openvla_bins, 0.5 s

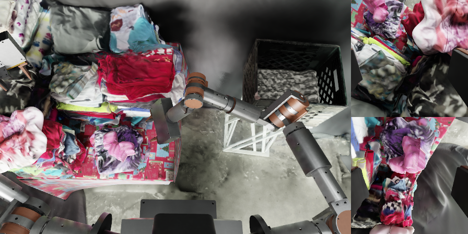R -89 49 973, -50 33 80, 25 94 -24, 71. L -513 -119 816, 13 55 82, -87 46 -17, 71. Camera 1268, 0 -36 -93

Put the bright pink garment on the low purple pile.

129 128 128 128 129 127 254 128 128 128 128 128 128 255
